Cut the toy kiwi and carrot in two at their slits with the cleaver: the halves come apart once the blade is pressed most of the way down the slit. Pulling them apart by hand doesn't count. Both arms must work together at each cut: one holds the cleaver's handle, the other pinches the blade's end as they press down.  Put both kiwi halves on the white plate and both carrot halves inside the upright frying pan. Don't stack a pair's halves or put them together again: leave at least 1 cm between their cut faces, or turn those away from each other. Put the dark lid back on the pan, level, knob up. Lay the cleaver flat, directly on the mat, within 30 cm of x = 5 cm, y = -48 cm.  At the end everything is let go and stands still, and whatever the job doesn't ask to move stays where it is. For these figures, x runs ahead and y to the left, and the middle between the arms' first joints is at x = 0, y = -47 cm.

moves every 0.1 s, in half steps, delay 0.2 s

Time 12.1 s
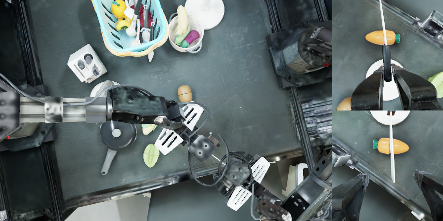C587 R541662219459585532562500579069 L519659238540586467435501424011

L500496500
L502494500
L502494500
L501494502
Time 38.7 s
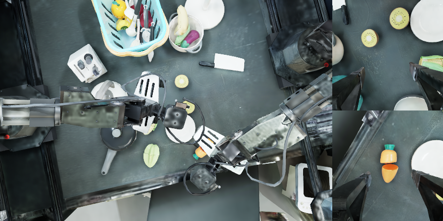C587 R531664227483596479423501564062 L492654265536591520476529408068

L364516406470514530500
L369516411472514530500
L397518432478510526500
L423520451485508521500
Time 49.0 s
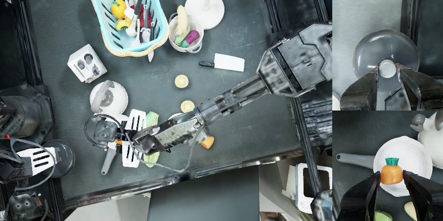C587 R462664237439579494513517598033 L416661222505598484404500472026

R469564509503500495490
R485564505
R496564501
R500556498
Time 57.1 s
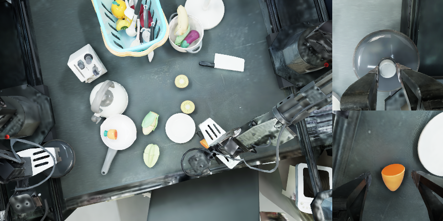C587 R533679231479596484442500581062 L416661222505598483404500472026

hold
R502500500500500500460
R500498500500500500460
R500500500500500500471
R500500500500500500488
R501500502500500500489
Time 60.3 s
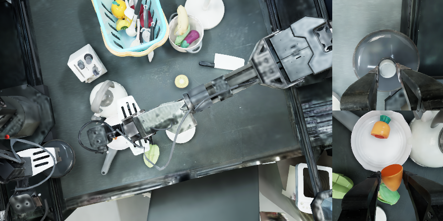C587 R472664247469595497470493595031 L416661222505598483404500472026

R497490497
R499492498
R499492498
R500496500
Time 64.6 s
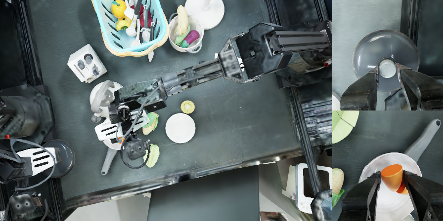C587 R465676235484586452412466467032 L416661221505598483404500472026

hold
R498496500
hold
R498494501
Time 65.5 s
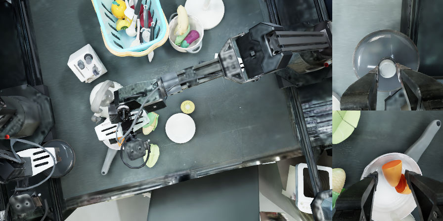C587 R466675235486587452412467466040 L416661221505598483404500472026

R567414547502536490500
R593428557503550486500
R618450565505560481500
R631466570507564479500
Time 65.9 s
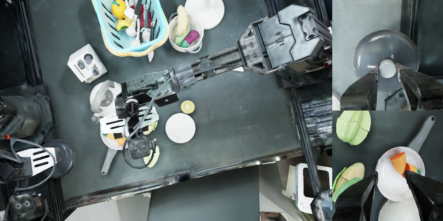C587 R476663242484589457404475485040 L416661221505598483404500472026

R642484571507566477500
R646498569508566475500
R643514563508562475500
R636524561507558477500
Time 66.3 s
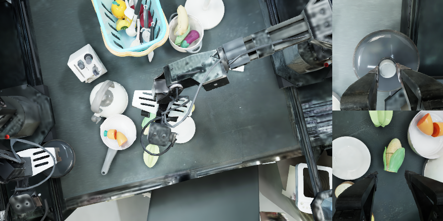C587 R499659255481593468405491529040 L416661221505598483404500472026

R602530545506542483500
R573532532505526489500
R539522516503512495500
R519514505
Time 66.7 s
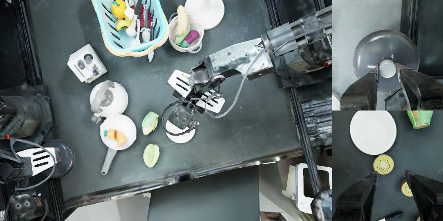C587 R518662264484596476418500557040 L416661221505598483404500472026

R510508500
R509508498
R509506498
R507506497
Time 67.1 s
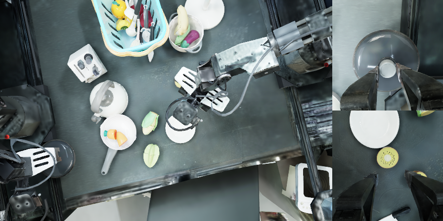C587 R519663265484596477419500559040 L416661221505598483404500472026

R505504497
R502504500
R502504500
hold
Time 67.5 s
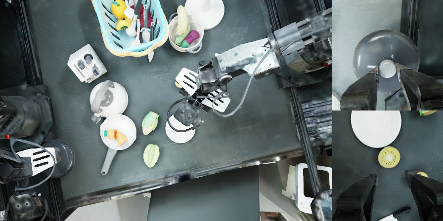C587 R520663265484596477419500558040 L416661221505598483404500472026

hold
hold
R500506500500498498530 L505490503500496500490
R499512498500498498530 L513480505500494500490
R496524493500500498518 L539462516500482500490
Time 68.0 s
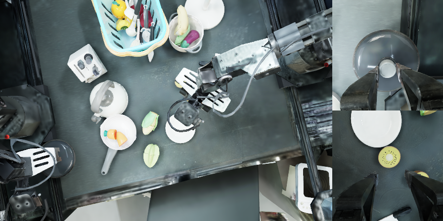C587 R520664265484596478419500558052 L416661222505599484404500472026

R494538490 L562450523498472500490
R493544488 L585452532498462500490
R495548488 L598458538500456500490
R496548491 L606468539500454500490
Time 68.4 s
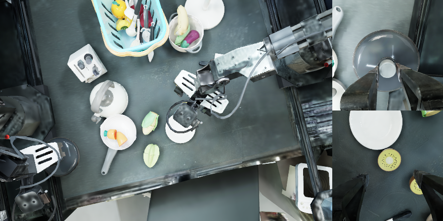C587 R519668264484596478419500558069 L425654225507598484409500458026

R496548489 L610474540500452500490
R498544491 L606480539500452500490
R500540492 L601482540500454498490
R499530494 L577486531499466498490
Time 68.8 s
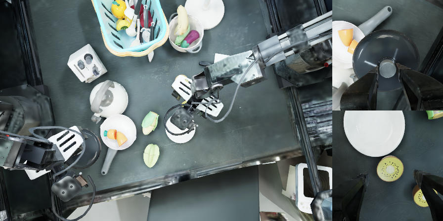C587 R518674262484596478419500558069 L443649232510599487425499434026

R501524496 L558488522499476498490
R500516498 L532492512500488498490
R502510500 L516494504500494498490
R502508500 L508494502
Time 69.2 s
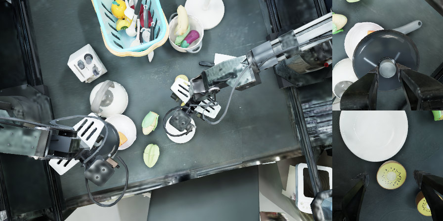C587 R518677261484596478419500558069 L453648237512599489436499423026

R502508499 L504494501
R502508500 L506494501
R502506500 L504494501
L504494501
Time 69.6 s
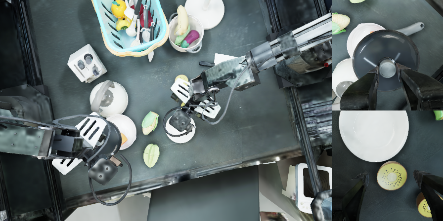C587 R518678261485596478419500558069 L454648237512599489437499422026

L501496502
L502496500
hold
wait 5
R500500500500500500462 L505504503
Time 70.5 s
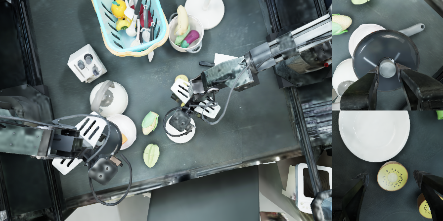C587 R518678261485596478419501558069 L455648237513599489438500422026

R500500500500500500462 L511506507
R500500500500500500475 L523512514
R500500500500498500488 L533520518
R500498500500498500489 L533530518
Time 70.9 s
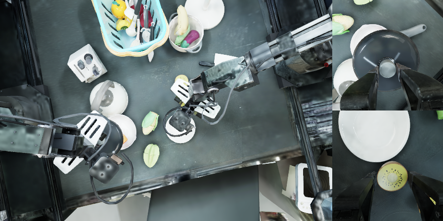C587 R518678261485596478419501558043 L456648238513599489439500421026

R500496500500500500489 L529540515
R500482498 L519550509
R500468498 L507558504
R506444473500514502490 L498564501
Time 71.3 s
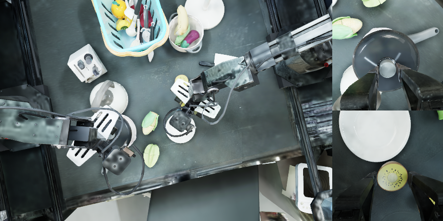C587 R518679261486596478418501557042 L462653241514598489439500421026

R510426447499526504490 L492568500
R519430427501530504490 L492558500
R521442419501532504490 L490548500
R511460443501520504490 L490534500
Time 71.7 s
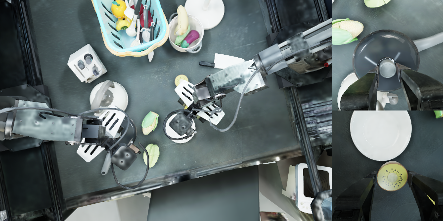C587 R522671255485597481428502569042 L463663241515598489439500421026

R502470467499508504490 L490526500
R493478488 L490518500
R491480496499502506490 L488516499
R490482498499502506490 L490512500
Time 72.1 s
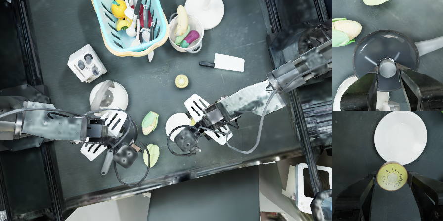C587 R525668248484597484435502576042 L463666241515598489439500421026

R491482496499500506490 L488512499
R491482496 L488512499
R493482494 L488512499
R493486494 L492508500
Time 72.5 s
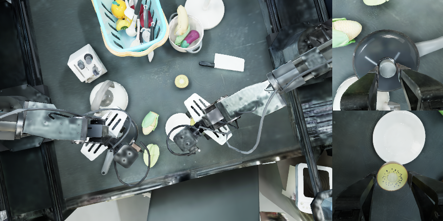C587 R524667248484597485435501576042 L463666241514598489439500421026

R497492497 L494504499
R499496498 L496502499
hold
hold
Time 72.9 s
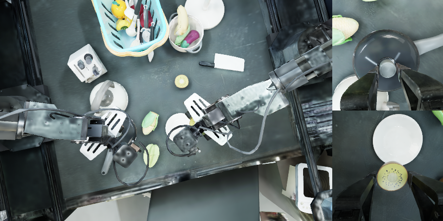C587 R523666248482597484435501576042 L462667241513599489438500421026

hold
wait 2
R495502497 L500500500500500500521
R490506491 L498500500500500500521
R480514481 L498500500500500500515
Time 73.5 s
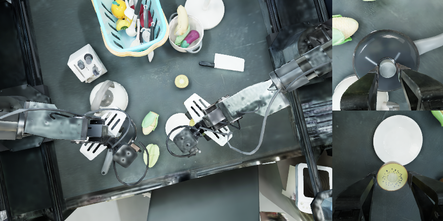C587 R523665247482597484435500576042 L462667241513599489438500421030

R473524473
R477538474 L500488500
R480544479 L500476502
R488550489 L489448504
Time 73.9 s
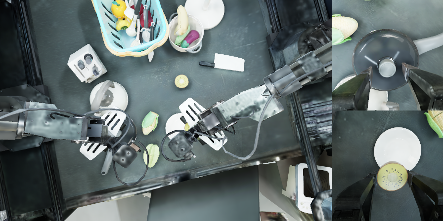C587 R519666244480597483435500576042 L462668241513599489438499421045

R495552495 L485424505
R500546500 L471404508
R503540503 L461396509
R505530503 L455396510
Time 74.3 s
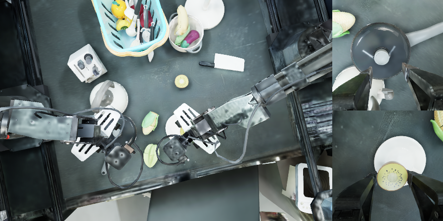C587 R516672241480597483435500576042 L458660242511599489437499422045

R507524506 L454398512
R511522507 L465420510
R509520506 L477440509
R511520507 L492466506
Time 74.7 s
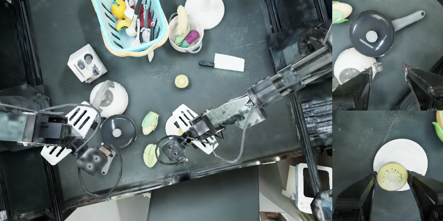C587 R516674241480596483435500576042 L448642243512599489437499423045

R509518506 L503482507
R509516506 L507490506
R505510503 L507490504
R504504501 L509490504
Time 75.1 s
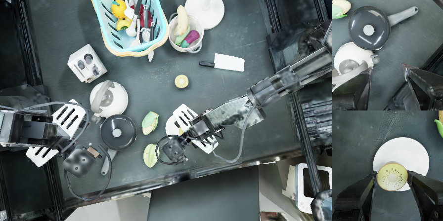C587 R516676241481597484435500576042 L446639243512599489437499423045

L509490504
L507494504
L503496503
hold
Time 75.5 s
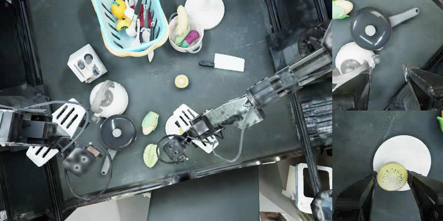C587 R517676242481597484435500576042 L447638243513599489438500422045

hold
hold
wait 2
R498500500498500500514
R498500500498500500511
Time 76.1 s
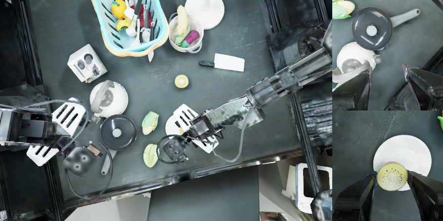C587 R517676242482597484435500576042 L447637244513599489438500421045

R498500501500500500507
hold
hold
hold
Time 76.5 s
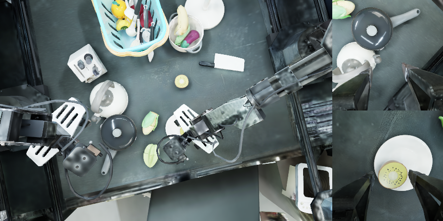C587 R517676241482597483435501576052 L447637244513599489438500421045

R499496504
R500494502
R501476506500502500500
R502458509
R497444538500518500500
R493436566500532500500
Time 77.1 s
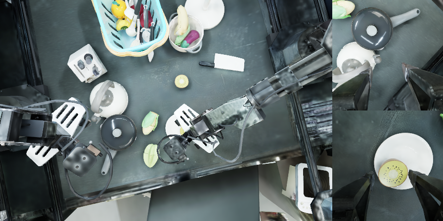C587 R518676242483597484435501576052 L447637244513599489438500421045

R489446615501552496500
R488458647504566493500
R487466659504570491500
R489470658504570491500
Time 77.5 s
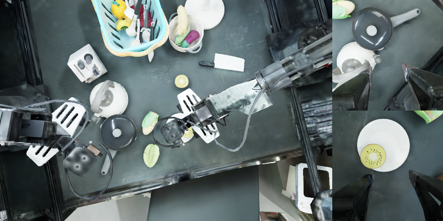C587 R517668254483598489453502588052 L447637244513599489438500421045

R492476619504554493500
R496480585503538495500
R498486543500518498500
R498488518500508502500
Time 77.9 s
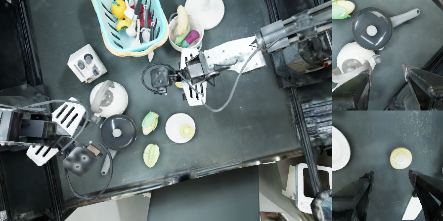C587 R515665279487599498490501600052 L447637244513599489438500421045

R497488505
R498488501
R497490503
R498490501
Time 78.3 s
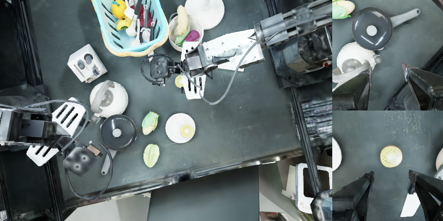C587 R516664282488599499495501600052 L447637244513599489438500421045

R497492503
R500496502
hold
hold
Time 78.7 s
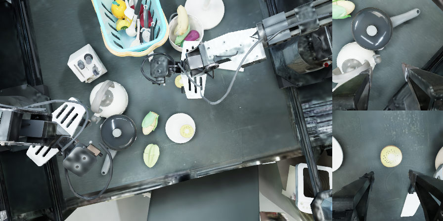C587 R515663283487599499495501600052 L447637244513599489438500421045

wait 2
R500504500500502500517
R500508502500506500517
R495518503500516500510
R495528503500522498500
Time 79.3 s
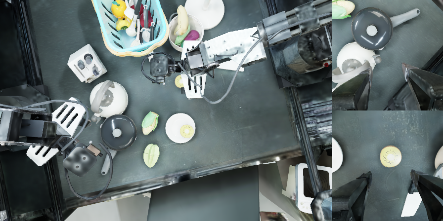C587 R515663283486599499497501600068 L447637244513599489438500421045

R495540503501522496500
R497548503501518496500
R497552503503510497500
R497552503503506497500
